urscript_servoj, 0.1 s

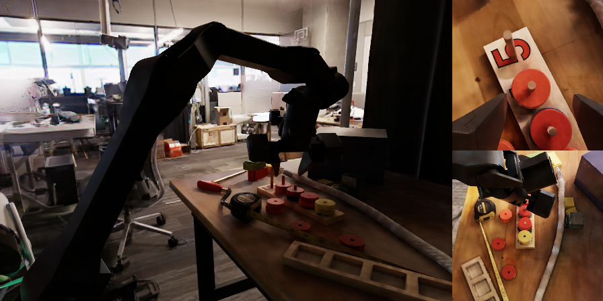R joints 4 123 114 -63 -25 -51, 474 109 68, 25 44 -86, 86 -51 -1, 48. Camera 26 -325 249, 54 82 -21, 83 -55 -2
servoj([0.0774, 2.1389, 1.9847, -1.1073, -0.4337, -0.8846])
rq_move(114)

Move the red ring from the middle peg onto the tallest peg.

servoj([0.0341, 2.1218, 1.9294, -1.0807, -0.4286, -0.9080])
rq_move(112)
